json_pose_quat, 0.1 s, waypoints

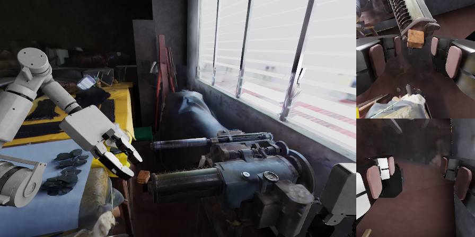R 362 -447 78, 0 0 -100, -5 -100 0, 101. L 570 171 195, -11 -65 -75, -99 17 0, 75. Base. Head 0 23. Camera 49 0 614, 92 0 -38, 0 -100 -1
{"right": {"position": [0.362, -0.447, 0.078], "rotation": [0.000, 1.000, -0.025, 0.000], "gripper": 0.101}, "left": {"position": [0.570, 0.171, 0.195], "rotation": [0.272, 0.603, -0.714, 0.228], "gripper": 0.075}, "base": [0.000, 0.000, 0.000], "head": [0.000, 0.394]}

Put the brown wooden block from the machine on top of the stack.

{"left": {"position": [0.564, 0.156, 0.176], "rotation": [0.271, 0.607, -0.712, 0.229], "gripper": 0.074}}
